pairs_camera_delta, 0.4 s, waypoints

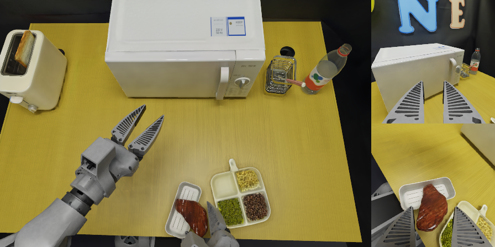R 40 273 670, -20 -14 97, 58 -81 0, 93. L -87 -20 602, 49 -69 53, 86 47 -18, 47. Base. Camera 797, -3 -31 -95

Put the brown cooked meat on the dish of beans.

R: position x=+0 y=-4 z=-1 rotation rx=-0.1 ry=-0.2 rz=-0.1 grip=-72 | L: position x=-1 y=+0 z=+0 rotation rx=+0.3 ry=+0.5 rz=-0.3 grip=+1 | base forward=+0 left=+0 turn_left=+0.0
